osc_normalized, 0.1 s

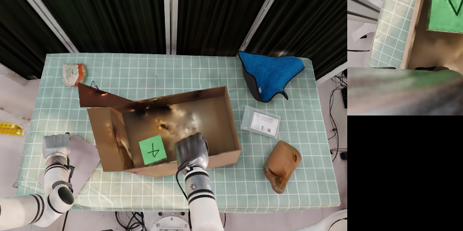R 359 -46 185, -17 -5 -98, 90 39 -17, 32, tips -16 97 121, -31 123 141, -35 81 90, -47 85 70, -64 83 60. L 380 401 23, -16 -20 -97, 95 24 -21, 104, tips 42 64 139, 53 159 136, 46 80 79, 61 79 68, 78 78 56. Camera 301 20 844, 28 -1 -96, 3 -100 2

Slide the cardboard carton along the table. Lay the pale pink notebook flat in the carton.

[0.000, 0.000, 0.000, 0.000, 0.000, 0.000, 0.35, 0.000, 0.000, 0.000, 0.000, 0.000, 0.000, 0.000, 0.000, 0.000, 0.000, 0.000, 0.000, 0.000, 0.000, 0.000, 0.000, 0.000, 0.000, 0.000, 0.000, 0.000, -1.00, 0.000, 0.000, 0.000, 0.000, 0.000, 0.000, 0.000, 0.000, 0.000, 0.000, 0.000, 0.000, 0.000, 0.000, 0.000]
